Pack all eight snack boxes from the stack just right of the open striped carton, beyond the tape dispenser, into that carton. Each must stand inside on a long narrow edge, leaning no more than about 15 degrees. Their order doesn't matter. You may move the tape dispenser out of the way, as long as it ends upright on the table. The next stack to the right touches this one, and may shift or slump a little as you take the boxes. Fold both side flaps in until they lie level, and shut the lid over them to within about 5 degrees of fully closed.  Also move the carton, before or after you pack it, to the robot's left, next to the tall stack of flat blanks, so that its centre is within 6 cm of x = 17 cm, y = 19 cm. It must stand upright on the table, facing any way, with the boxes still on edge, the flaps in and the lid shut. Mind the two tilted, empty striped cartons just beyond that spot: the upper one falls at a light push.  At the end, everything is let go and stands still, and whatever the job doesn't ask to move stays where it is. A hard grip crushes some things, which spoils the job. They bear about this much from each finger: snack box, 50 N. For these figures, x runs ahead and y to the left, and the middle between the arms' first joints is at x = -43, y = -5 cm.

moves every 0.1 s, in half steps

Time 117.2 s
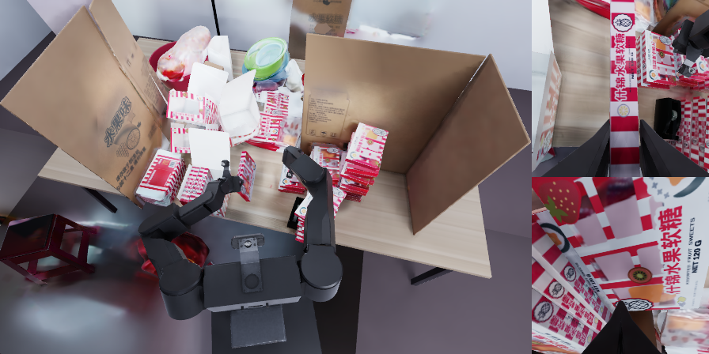C560 R539819452526594523412514545000e541730382 L465778403540573556591462484026e383756343

R482538514510484487500e468544494 L442468463508498521490
R476536499502492498500 L460474481507498513490e473478489
R478526500 L464480482507500513490e475482485
R485520510 L452488477506498515490
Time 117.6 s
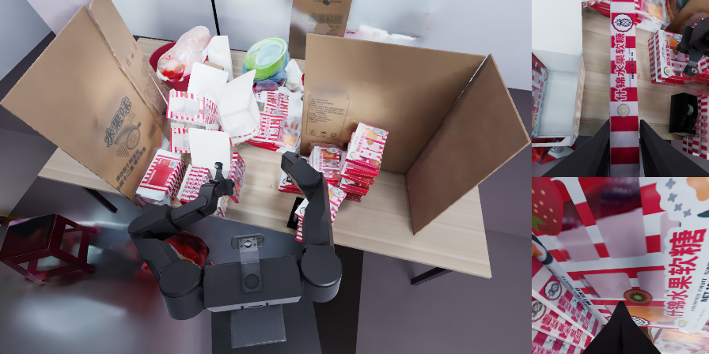C560 R538826452528592526410516540000e538736381 L456774399531574559595473483026e376750341

R489522511 L437486473506498519490
R488528499 L427490488508496519490
R486520496 L430498498510498519490
R489526491 L430508498508498517490
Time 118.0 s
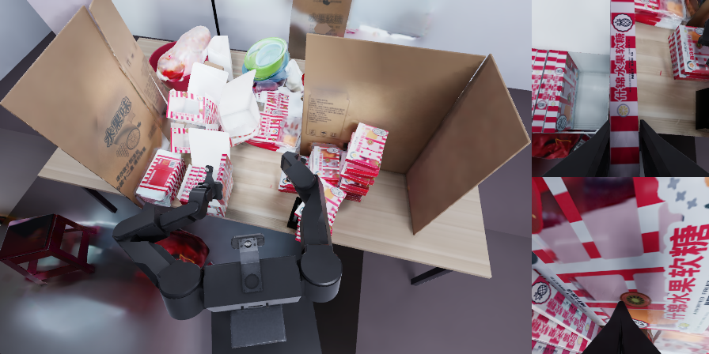C560 R538828454528592528410515541000e535739380 L442773396521575563598487483026e368743334

R485526488 L425514502508496517490
R482526484 L425514508510496517490
R478524479 L423524507506494517490
R478526479 L443524506503494510490
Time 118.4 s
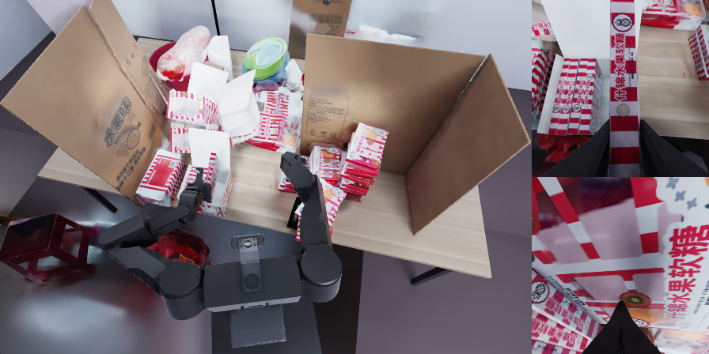C560 R539828454530591529411516542000e534739380 L430773396513571569598498483026e361739326

R467524474496496500500 L469522505497494506490e494514483
R455524467494496501500 L490520503496496502490e502518496
R444524462494494503500 L493516505
R434524460493492505500 L495512506
